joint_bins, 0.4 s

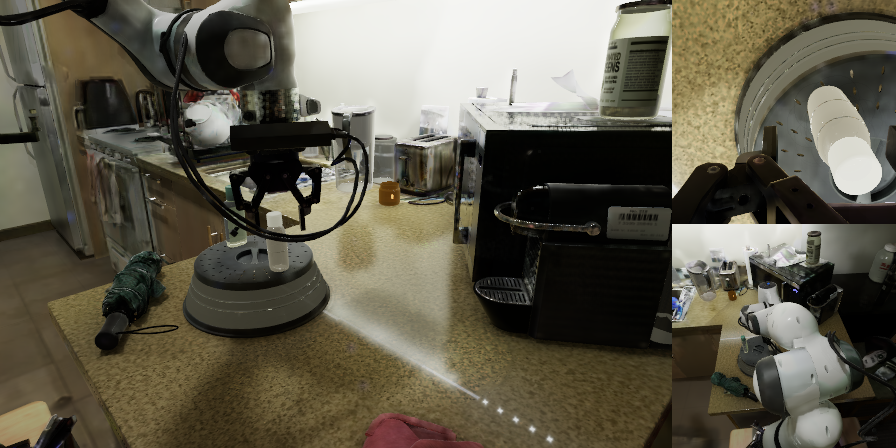R joints 8 -8 1 -133 -1 126 -49, 486 72 156, 1 -1 -100, -85 52 -2, 66. Camera 101 -495 409, 62 70 -34, 74 -67 -2

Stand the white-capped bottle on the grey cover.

128 120 128 146 128 102 127 192
